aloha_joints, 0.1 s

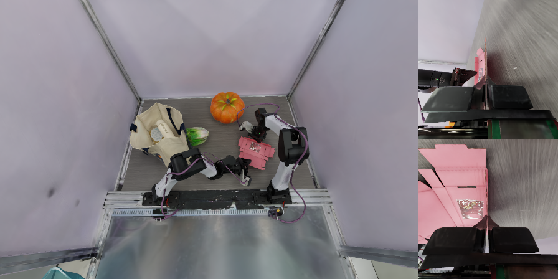R joints 6 108 73 -49 -6 -60, 343 -280 28, 9 12 -99, 92 -40 4, 2. L joints -68 125 55 54 12 71, 195 -202 37, 15 -95 -28, -42 20 -88, 1. Camera -170 16 951, 50 2 -87, -1 -100 -3
[-1.192, 2.188, 0.952, 0.945, 0.202, 1.242, 0.02, 0.111, 1.877, 1.267, -0.857, -0.106, -1.047, 0.02]

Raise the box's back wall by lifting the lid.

[-1.192, 2.185, 0.949, 0.946, 0.203, 1.244, 0.00, 0.113, 1.875, 1.277, -0.879, -0.098, -1.046, 0.14]
